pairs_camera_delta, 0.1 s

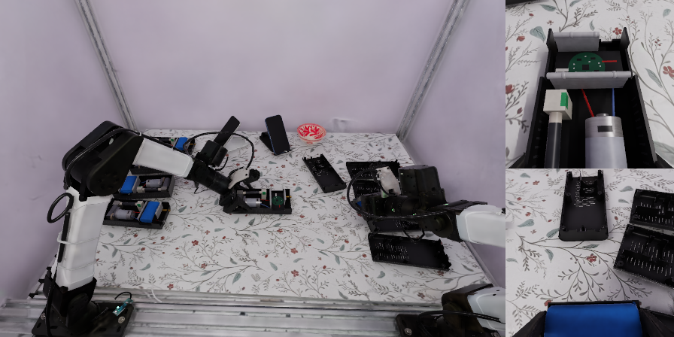R 325 91 723, -22 -1 98, 96 -16 22, 73. L -10 100 816, 79 48 38, -5 67 -74, 84. Camera 643, -1 -74 -67

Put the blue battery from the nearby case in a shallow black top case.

R: position x=+35 y=-10 z=-4 rotation rx=+4.1 ry=+6.4 rz=+5.7 grip=-17 | L: position x=+0 y=+0 z=+0 grip=-14
